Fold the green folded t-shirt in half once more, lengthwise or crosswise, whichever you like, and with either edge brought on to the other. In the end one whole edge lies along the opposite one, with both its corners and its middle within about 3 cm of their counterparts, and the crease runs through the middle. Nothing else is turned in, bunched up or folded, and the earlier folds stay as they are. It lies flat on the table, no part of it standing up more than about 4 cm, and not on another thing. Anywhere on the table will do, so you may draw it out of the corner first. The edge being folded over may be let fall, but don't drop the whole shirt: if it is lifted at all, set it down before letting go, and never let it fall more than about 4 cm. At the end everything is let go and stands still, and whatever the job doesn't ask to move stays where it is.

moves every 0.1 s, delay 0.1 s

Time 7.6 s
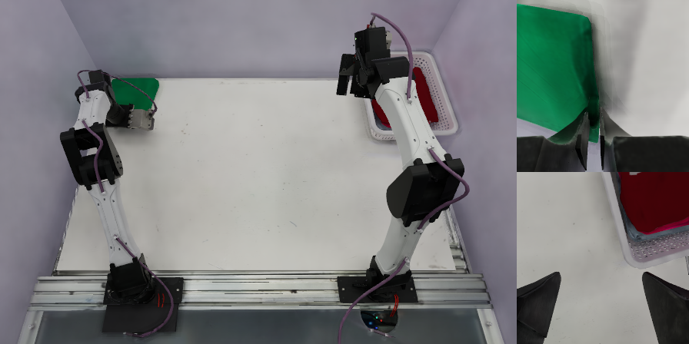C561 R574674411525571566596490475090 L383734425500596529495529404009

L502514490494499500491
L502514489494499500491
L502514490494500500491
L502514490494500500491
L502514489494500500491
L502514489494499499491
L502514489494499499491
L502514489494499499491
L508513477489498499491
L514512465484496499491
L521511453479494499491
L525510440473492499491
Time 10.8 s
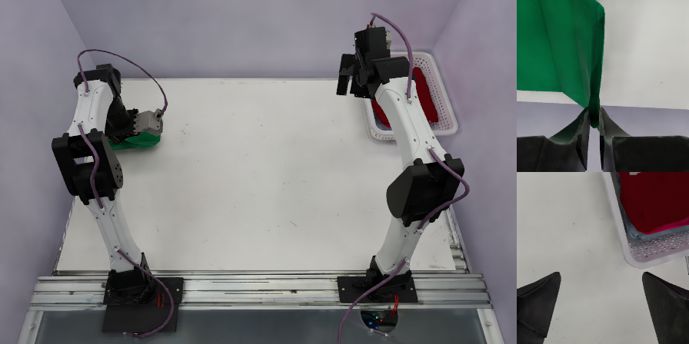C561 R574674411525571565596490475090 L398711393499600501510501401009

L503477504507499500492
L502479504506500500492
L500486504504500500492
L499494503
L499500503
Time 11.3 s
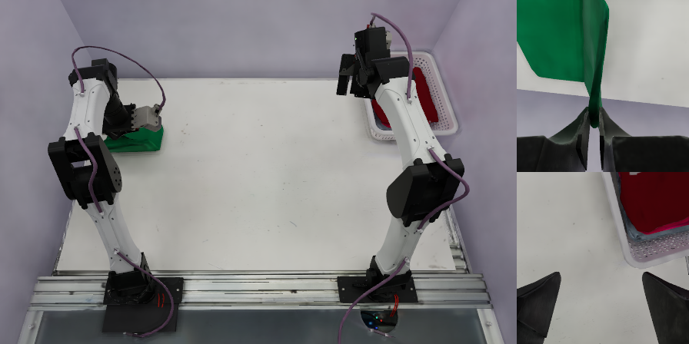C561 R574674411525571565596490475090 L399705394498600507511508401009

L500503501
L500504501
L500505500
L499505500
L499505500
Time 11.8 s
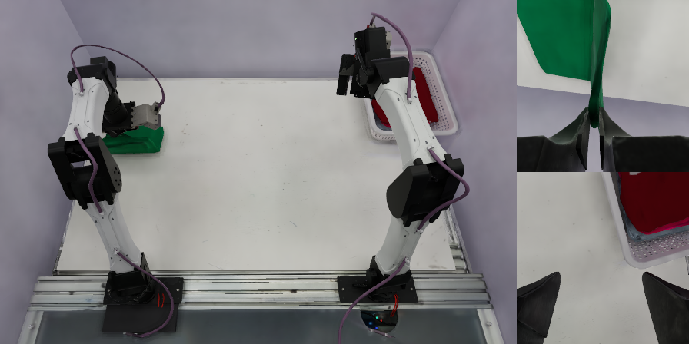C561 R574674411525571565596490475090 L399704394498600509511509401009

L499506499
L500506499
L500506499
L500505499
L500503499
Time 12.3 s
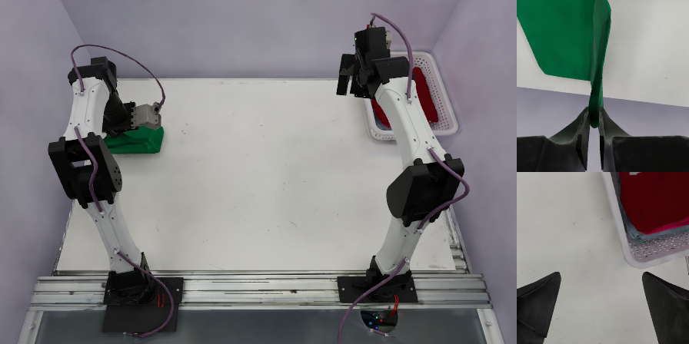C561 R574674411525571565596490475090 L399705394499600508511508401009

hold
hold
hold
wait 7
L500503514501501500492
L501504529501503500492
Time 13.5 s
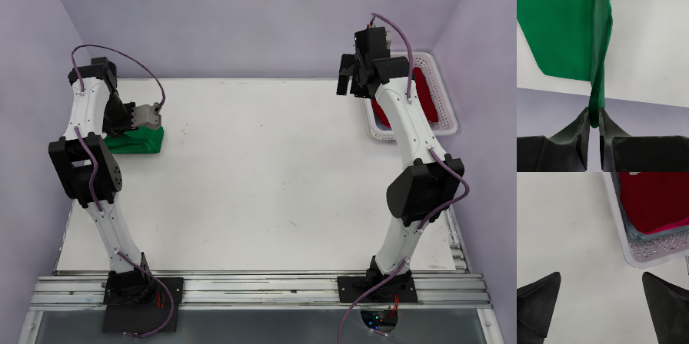C561 R574674411525571565596490475090 L399705394499600507511508401009

L501504540502504501492
L502507546505506501492
L504509543507507501492
L504509538507507501492
L503515538508508500492
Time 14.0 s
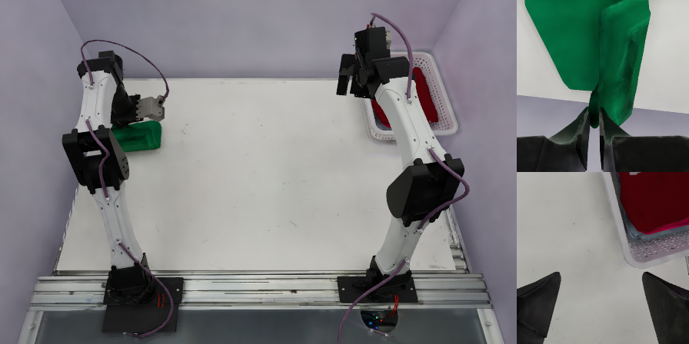C561 R574674411525571565596490475090 L398712409498600509508509401009

L503519538509508500492
L503521537509508500492
L503513533510507500492
L503513531509507500492
L503518524506506499492
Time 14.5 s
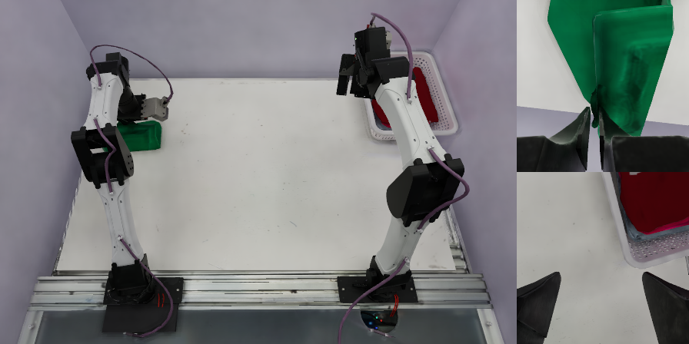C561 R574674411525571565596490475090 L398718418498599516502516401009

L503523518503506499492
L504522513501505498492
L504515512502505499492
L504507513504504499492
L504504514504504499492
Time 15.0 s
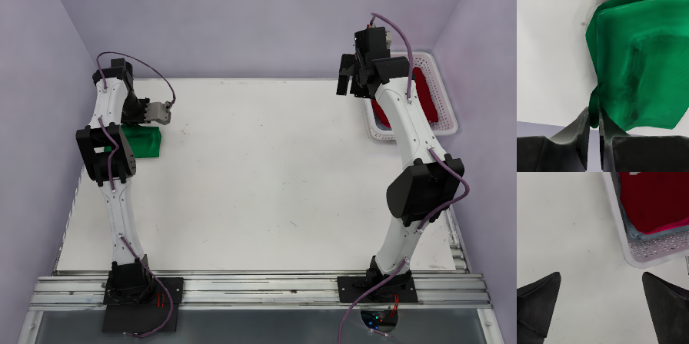C561 R574674411525571565596490475090 L398726420499599514499514401009

L504505514504504499492
L504507514504505499492
L504503514504504499492
L504499513505504499492
L504498513505504499492
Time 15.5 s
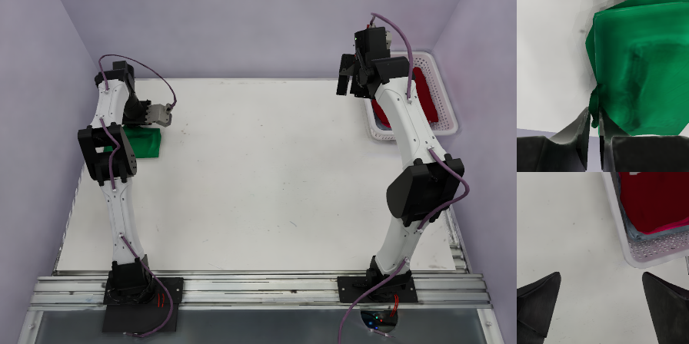C561 R574674411525571565596490475090 L398729421499599513498513401009

L504497513505504499492
L504497513505503499492
L504497512505503499492
L504496512505503499492
L503496511505502499492
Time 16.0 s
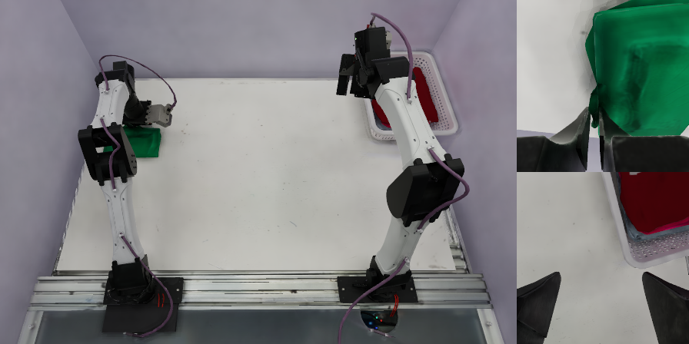C561 R574674411525571565596490475090 L398730422499599515496515401009

L503497508503502499492
L502497505
L502498502
hold
L500500497
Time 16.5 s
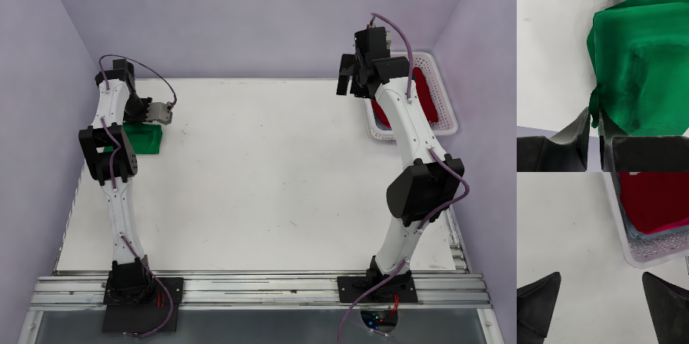C561 R574674411525571565596490475090 L399729425500598518494518402009

L500500497
L500500497
L500500497
L500500497
L500500497
L500500498
L500500497
L500500498499499500522
L500500498499499500522
L500500498499499500520
L499501498
L498501498
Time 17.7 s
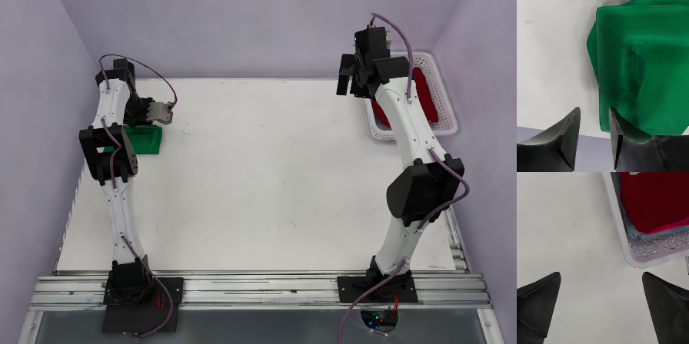C561 R574674411525572565596490475090 L399728424500598518494518402030

L498501499
L498501499
L498484498503499500519
L498467497507499500519
L506451489507500500534
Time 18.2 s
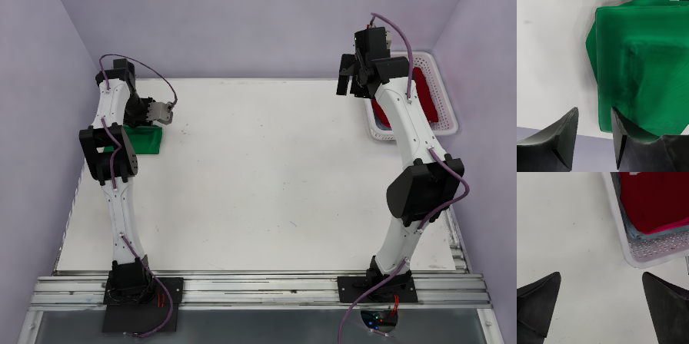C561 R574674411525572565596490475090 L399729424501599517494517402041

L514433483508500500521
L521418482509500500536
L519433486508500500522
L522443479504500500515
L514469481
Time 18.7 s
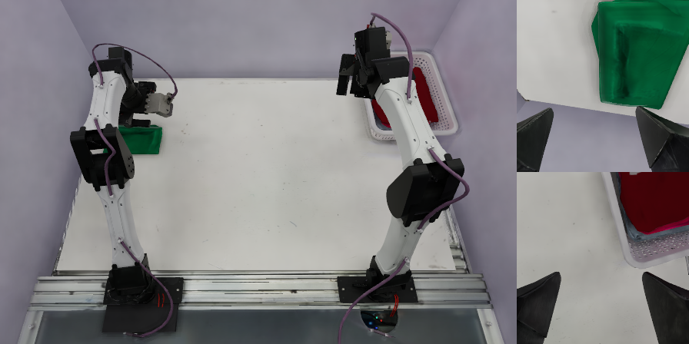C561 R574674411524572565596490475090 L405708419500597525494525403089

L507483483
L502487489
L500488492
L499487494
L499487495
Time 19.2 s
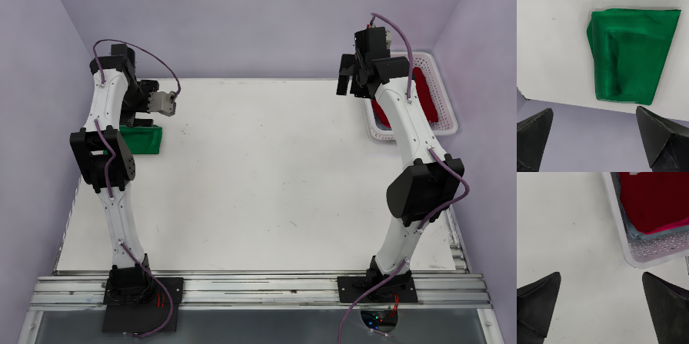C561 R574674411524572565596490475090 L407707416501598522495522403089

L499487496
L499488497
L499492499
L499498500
L499503501
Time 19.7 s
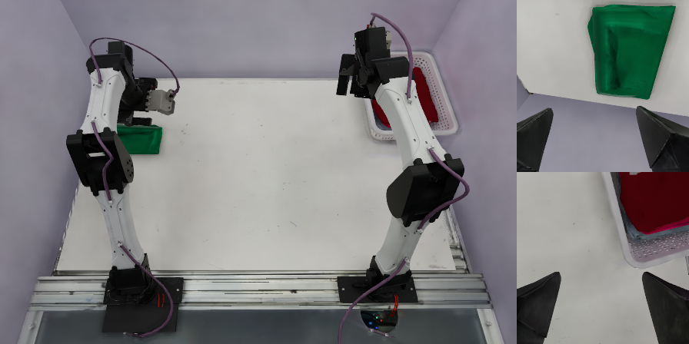C561 R574674411524572565596490475090 L407703415501597524495524403089

L499505501
L499505501
L499505501
L499505501
L500504501
L500504501
L500504501
L500504501
L500504501
L500504501
L500504501
L500504501
L500503502
L500503501
L500502501
hold
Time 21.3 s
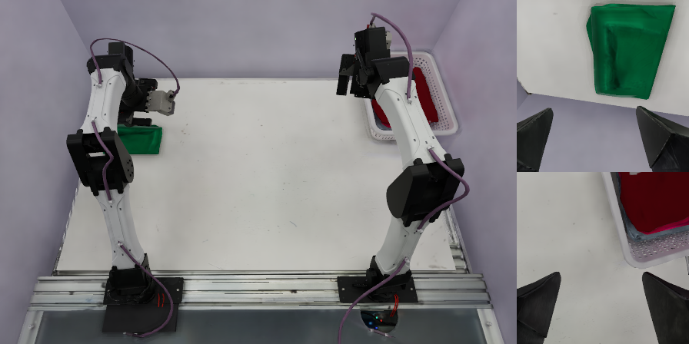C561 R574674411524572565596490475090 L407704415500597523495523403089

hold
hold
hold
hold
hold
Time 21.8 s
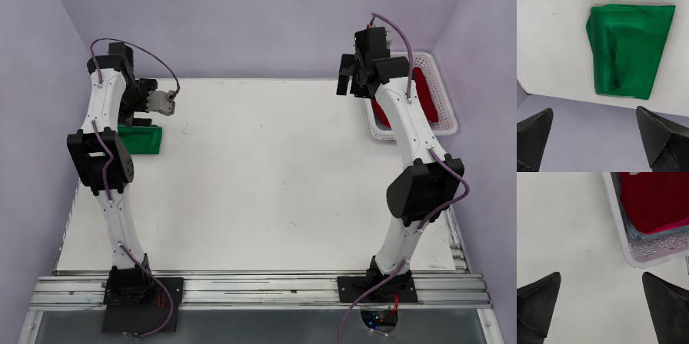C561 R574674411524572565596490475090 L407704415500597523495523403089

done
